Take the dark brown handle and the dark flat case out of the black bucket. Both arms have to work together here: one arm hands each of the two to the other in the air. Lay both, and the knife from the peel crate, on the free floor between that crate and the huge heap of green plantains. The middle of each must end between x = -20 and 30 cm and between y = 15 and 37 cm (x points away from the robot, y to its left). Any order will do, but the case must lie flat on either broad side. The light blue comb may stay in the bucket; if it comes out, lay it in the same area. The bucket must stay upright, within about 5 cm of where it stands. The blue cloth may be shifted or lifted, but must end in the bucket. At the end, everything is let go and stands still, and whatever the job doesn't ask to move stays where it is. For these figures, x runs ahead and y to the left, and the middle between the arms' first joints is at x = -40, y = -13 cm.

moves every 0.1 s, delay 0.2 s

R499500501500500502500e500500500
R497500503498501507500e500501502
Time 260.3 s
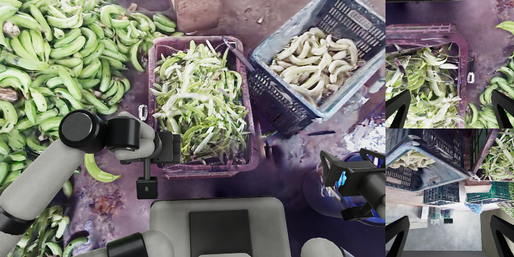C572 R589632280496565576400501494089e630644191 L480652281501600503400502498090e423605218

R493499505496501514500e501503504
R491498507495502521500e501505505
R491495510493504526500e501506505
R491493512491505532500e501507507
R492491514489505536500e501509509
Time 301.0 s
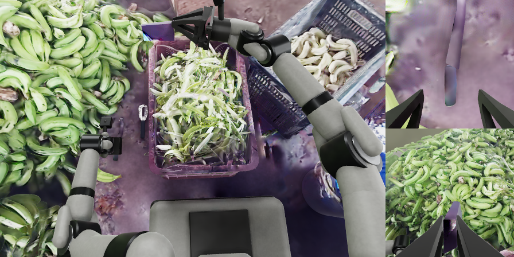C572 R487621359401493511509528596014e579613273 L424746309499598522600501500060e438657230

R496502498
R498501499
hold
R498501499
R498501499
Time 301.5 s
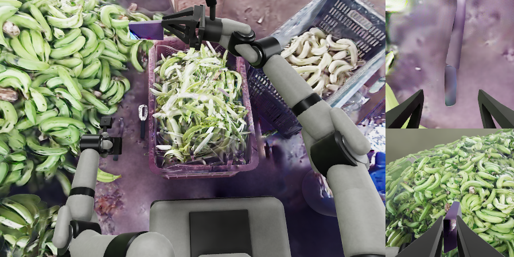C572 R485619358401489509506527596014e576616274 L424746309499598522600501500060e438656230

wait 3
L498492509503502502500e498496500
L494467534511509508500e493485504
L490432564520518517500e487470508
L494390592531526524500e483453512
L507360596537531528500e481440510
L506408554523519518500e488460505
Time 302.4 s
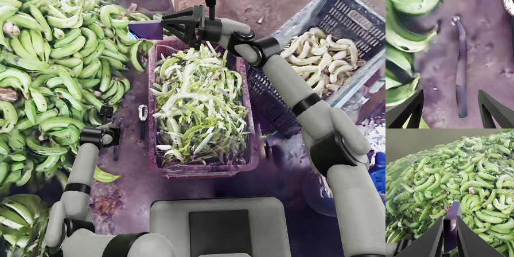C572 R485619358401489509506527596014e576616274 L422723330489588545596522482060e434647232

L521404542522521517500e490457500
L544383535528531524500e489443494
L539409525521523516500e492458495
L541396516523522515500e494454491
L555400494524529520500e494446481
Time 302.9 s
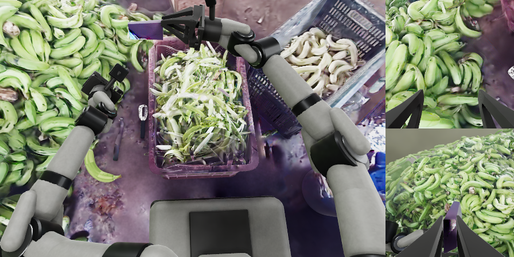C572 R485619358401489509506527596014e576616274 L439668356496554584567564463060e428622231

L579402477523534519500e496443474
L566414471520528515500e500452474
L545440470515520512500e501464476
L526470478508512507500e501479484
L511494490502505503500e501493493
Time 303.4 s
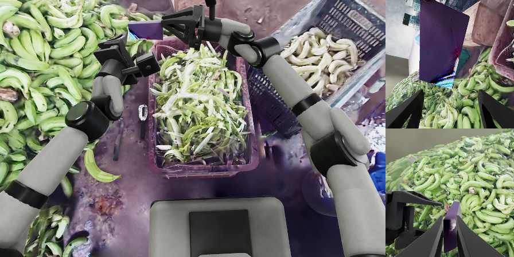C572 R485619358401489509506527596014e576616274 L466629349524527593530589467060e427602224

L503499497
L500501498
L500502499
L500502499
L501502499
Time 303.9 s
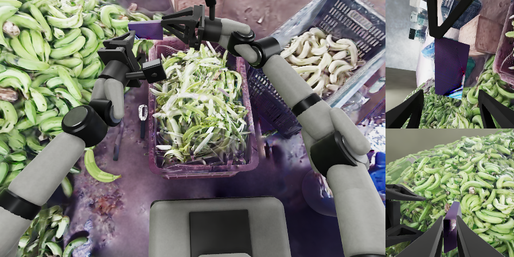C572 R485619358401489509506527596014e576616274 L470625345529525593524592468060e427597220

L501502499
hold
hold
hold
L503502511501497502516
L505503519500495504516
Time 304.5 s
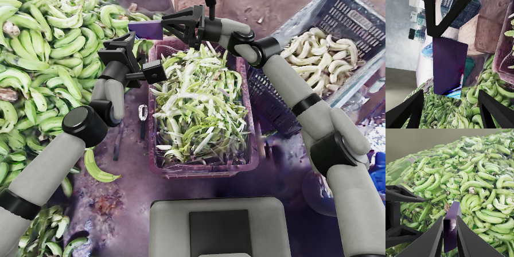C572 R485619358401489509506527596014e576616274 L470625345529525592523592468060e427598222

L508503521500496504509
L506502517500497503500
L504502514
L504501512
L502500511
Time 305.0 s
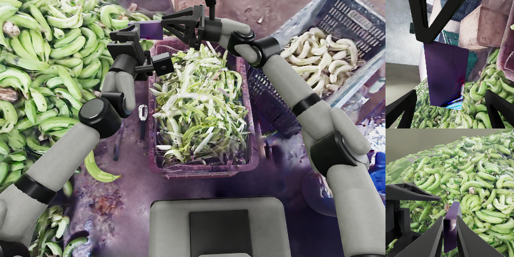C572 R485619358401489509506527596014e576616274 L472628352523526594520593469076e428602227

L501500509
L501500507
L500500507
L500500507
L500500507
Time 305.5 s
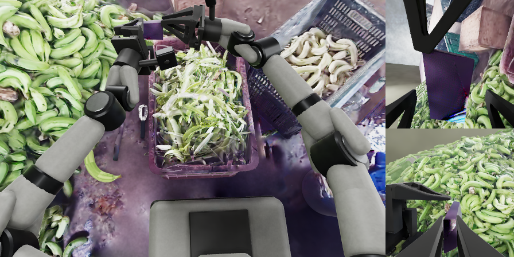C572 R485619358401489509506527596014e576616274 L474628356523526594520593470076e430605231

L501500506
L500500504
L499500502
L498500502
L498500502
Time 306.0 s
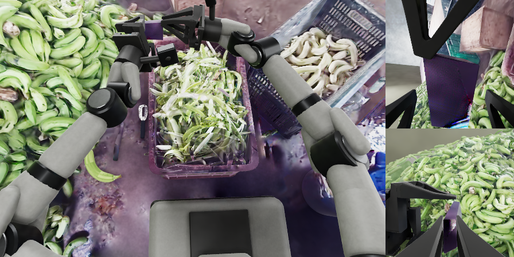C572 R485619358401489509506527596014e576616274 L474628358523525594519593470076e430606233

hold
hold
hold
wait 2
L500500500500500500460
L500500500500500500460
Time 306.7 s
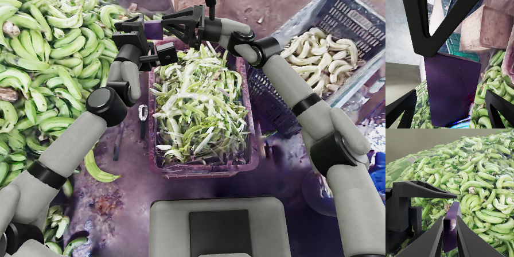C572 R485619358401489509506527596014e576616274 L474628358522526594520593470076e430606233

L500500500500500500460
L500500500500500500460
L500500500500500500460
L500500500500500500460
hold
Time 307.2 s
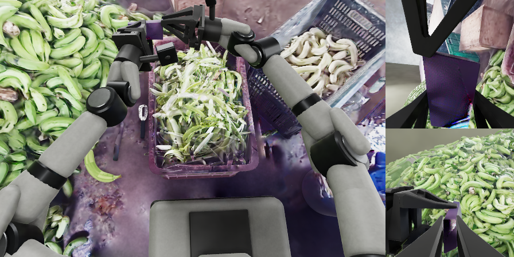C572 R485619358401489509506527596014e576616274 L474628358522526594520593470047e430606233

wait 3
R500500500500500500540
R500500500500500500540
R500500500500500500540
R501500500500500500524
R500500500500500500510
hold
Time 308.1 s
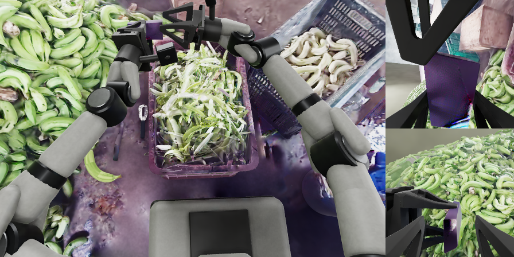C572 R485619358401489509506527596062e576616274 L474628358522526594520593470047e430606233

hold
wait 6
L495507502498498499490e500503501
L482526507494491494490e500513505
L463556510487483488490e500528509
L448591506479475483490e501543510
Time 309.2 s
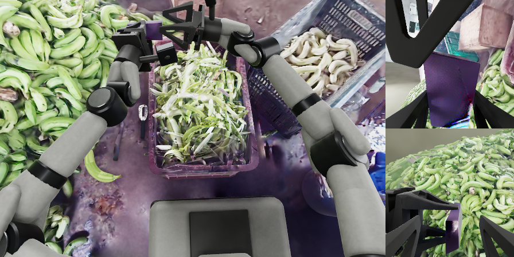C572 R485619358401489509506527596065e576616274 L471631359518528594523592468047e430610234

L441622492472469481490e503554508
L444647470467466479490e505563503
L471594474479480487490e504540500
L477600457476480487490e506541495
L476618432468472482490e509552490
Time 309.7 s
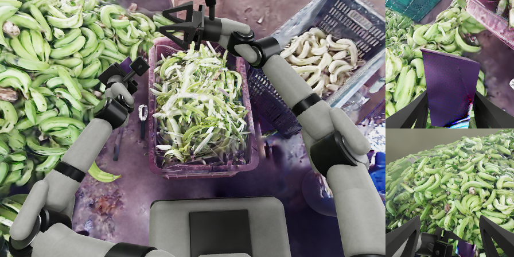C572 R485619358401489509506527596065e576616274 L445681354490563577564564456047e431630237

L481589446477480488490e507537491
L495602422472482488490e509540485
L505598407468478485490e512544482
L507593397466477485490e514544478
L514574405471483487490e512535478
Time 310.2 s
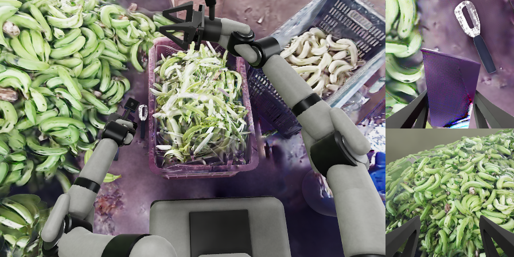C572 R485619358401489509506527596065e576616274 L439729323489593536591524466047e435650232

L515542440483490491490e508522485
L507512482495496497490e503508495
L498497504
L498496506
L499498503
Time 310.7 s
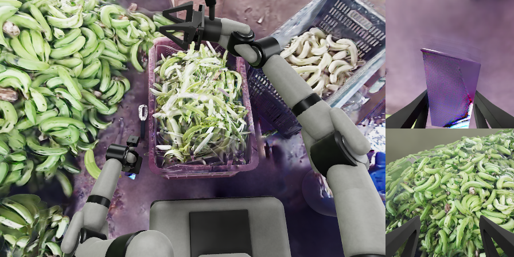C572 R485619358401489509506527596065e576616274 L443755291500600501598500482047e440663225

L500498502
L500498502
L499499502
hold
hold
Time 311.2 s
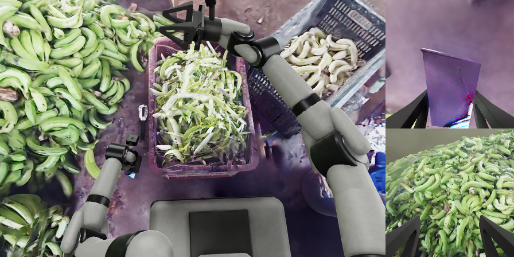C572 R485619358401489509506527596065e576616274 L443755291500600501598500482047e440663225

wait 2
L500502500
L500504500
L500506500
L502505500
L500505501
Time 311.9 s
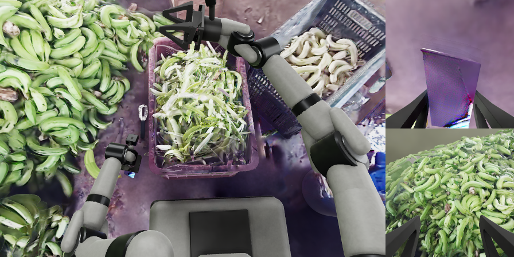C572 R485619358401489509506527596065e576616274 L443755291500600501599500483047e440663225

L501506501
L502507500
L503506499
L503506499
L502506500
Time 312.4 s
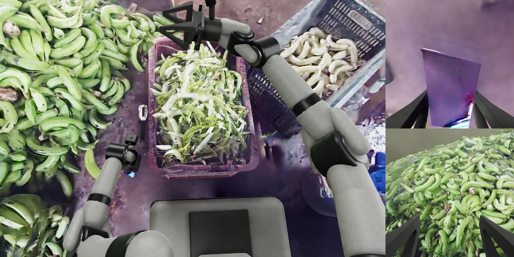C572 R485619358401489509506527596065e576616274 L442757292499600502599501484047e441663226

L503505499
L503505500
L502506500
L502507499
L500500500500500500490
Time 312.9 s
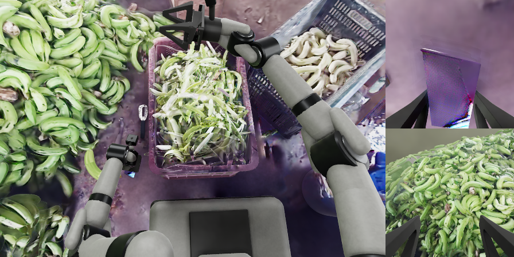C572 R485619358401489509506527596065e576616274 L442759292499600502599501484047e441664227

L500500500
L501501499
L501502498
L501502497499501500517
L501502497499501500516
L501501498500500500515
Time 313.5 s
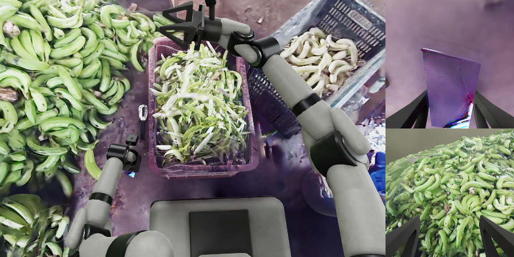C572 R485619358401489509506527596065e576616274 L442759292499600502599501484047e442664227

hold
L501502499
L500501499
hold
L500486500
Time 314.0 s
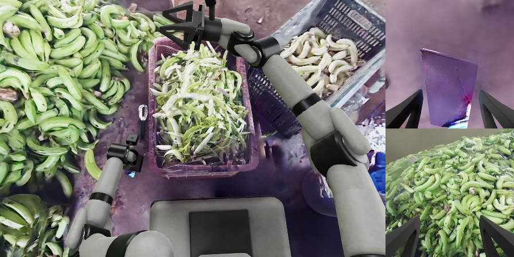C572 R485619358401489509506527596065e576616274 L443759292500600502599501484062e441663227

L500471500
L498462500
L495463499
L497479499
L499497495
L499503495
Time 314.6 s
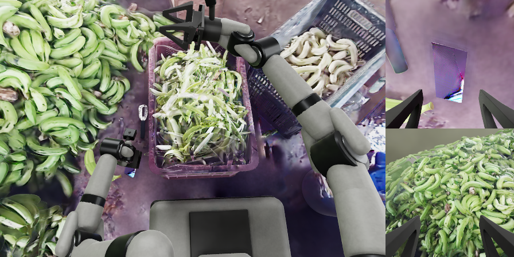C572 R485619358401489509506527596065e576616274 L443744295500600504599501484062e438661224

L500502496
L500501497
L500501497
L500501498
hold
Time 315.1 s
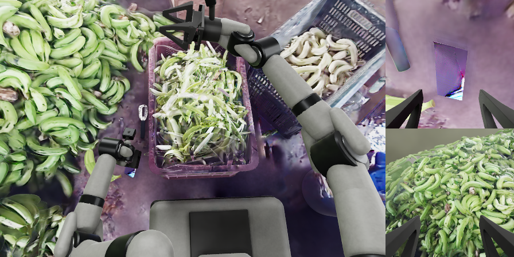C572 R485619358401489509506527596065e577616274 L443743294500600504599501484062e437661223

hold
R502502498501499498500e502498500
R506509494503498492500e507494498
R514520488506496484500e515489496
R525528483508494476500e522482492
R541538480508493469500e529476488
R560546478508493464500e534471483
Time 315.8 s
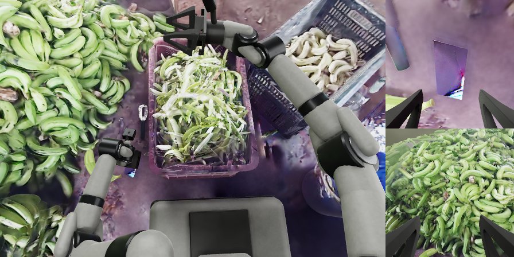C572 R489627353400509503505518598065e583611272 L443744294500600504599501484062e437661223

R580551476507494461500e538467476
R602553473504495458500e540464469
R621548467501498457500e540463462
R636540458498501458500e540462453
R644530447494503460500e537464446
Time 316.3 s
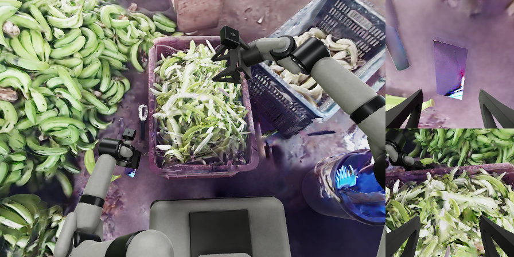C572 R532655340431572497500505600065e600597259 L443744294500600504599501484062e437661223

R644520436491505463500e533468441
R634512425490507468500e528473436
R618508416489508474500e524479433
R600505412489509479500e519486433
R579504414490510483500e514492436
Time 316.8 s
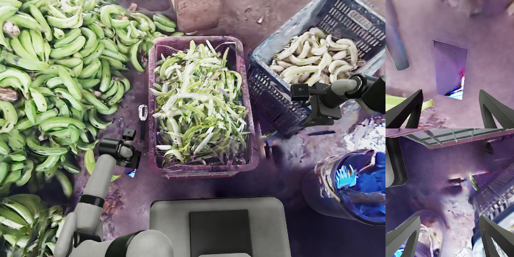C572 R602669306487598485514517598065e616583232 L443744294500600504599501484062e437661223

R558505419491509488500e509497441
R540506429492507492500e505501449
R527506443494506495500e503503459
R515505460496504497500e501504470
R508502477498502498500e501503482
